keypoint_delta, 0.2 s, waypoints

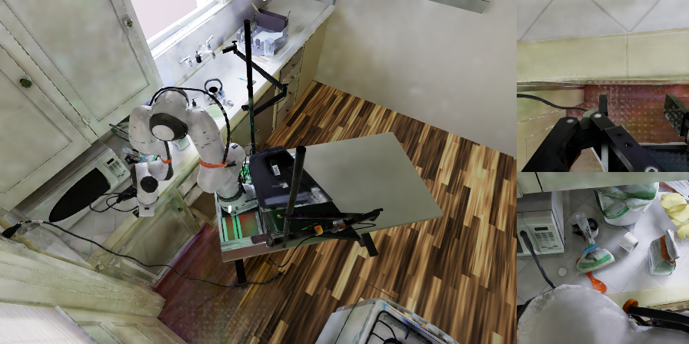R -590 1241 527, -40 92 3, 54 21 82, 59. Camera 1294, 0 85 53, 100 0 0

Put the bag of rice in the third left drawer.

R460485540499489477465492483
